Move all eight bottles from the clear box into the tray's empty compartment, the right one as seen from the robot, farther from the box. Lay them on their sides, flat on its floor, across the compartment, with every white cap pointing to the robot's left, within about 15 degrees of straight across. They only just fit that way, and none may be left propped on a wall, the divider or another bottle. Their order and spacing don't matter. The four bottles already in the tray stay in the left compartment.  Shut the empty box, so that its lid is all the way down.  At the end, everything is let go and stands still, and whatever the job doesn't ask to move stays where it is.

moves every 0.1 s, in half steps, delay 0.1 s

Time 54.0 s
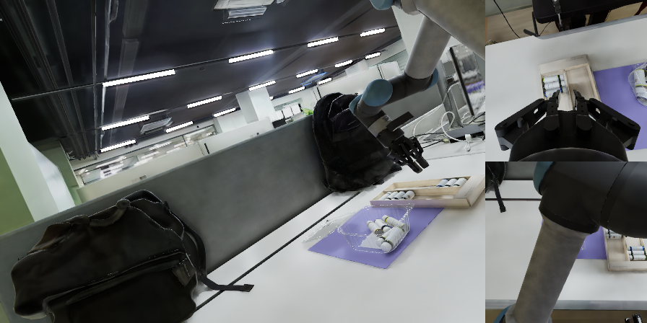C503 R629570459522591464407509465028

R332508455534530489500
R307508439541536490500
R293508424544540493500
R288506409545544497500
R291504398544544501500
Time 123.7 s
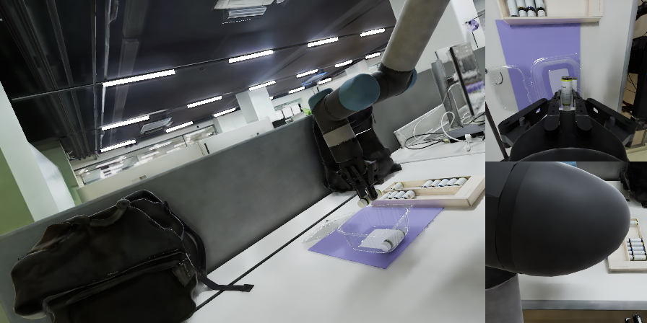C503 R571566429501600492547492412021

R587548676525500533490
R632556714536498536490
R678558734548496535490
R653546693540496529490
R693546701550494527490
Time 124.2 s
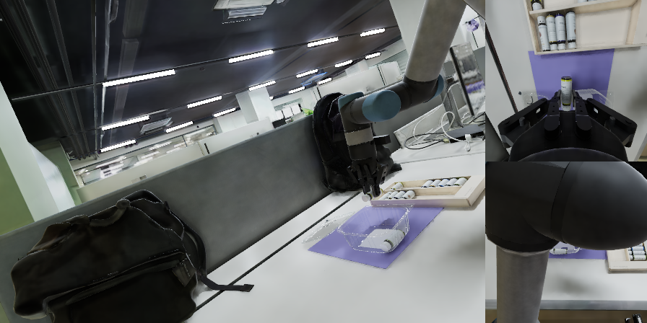C503 R588574458484598508547514413021

R649530642537496517490
R676530644543494514490
R680528628544494510490
R663522608539496507490
R622516577530496505490
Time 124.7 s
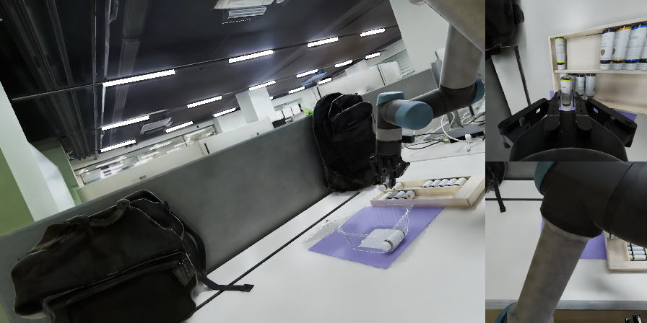C503 R613579480475593528547537420021

R578508549519498503490
R544502526511498501490
R522500515506500500490
R511498510
R506498507
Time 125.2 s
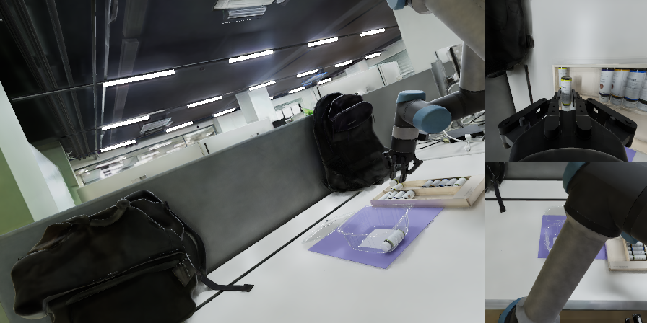C503 R623580485474590535547543423021

R503496505
R503498503
hold
hold
hold
